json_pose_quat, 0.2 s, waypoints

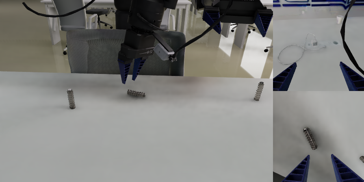R 331 -33 59, 4 -16 -99, 80 -59 13, 45. L 437 218 228, 95 -16 -27, -15 -99 3, 90. Camera 909 -2 327, -88 -1 -47, -2 100 1
{"right": {"position": [0.331, -0.033, 0.059], "rotation": [0.083, 0.891, 0.446, -0.020], "gripper": 0.045}, "left": {"position": [0.437, 0.218, 0.228], "rotation": [0.058, 0.796, -0.053, 0.601], "gripper": 0.090}}

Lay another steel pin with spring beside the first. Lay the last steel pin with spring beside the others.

{"right": {"position": [0.340, -0.052, 0.069], "rotation": [0.143, 0.943, 0.301, 0.012], "gripper": 0.046}, "left": {"position": [0.419, 0.238, 0.208], "rotation": [0.055, 0.794, -0.053, 0.603], "gripper": 0.049}}
